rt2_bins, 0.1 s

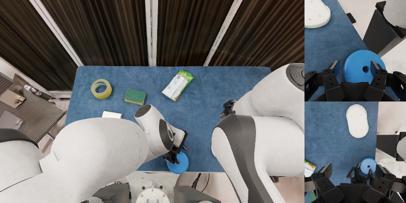R 322 -251 306, -2 -2 -100, -100 0 2, 85. L 260 -138 52, -37 -51 -77, -88 45 13, 60. Camera 194 -12 846, 38 2 -92, 3 -100 0

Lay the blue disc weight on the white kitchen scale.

0 128 128 128 128 128 128 0 128 128 126 128 128 128 76
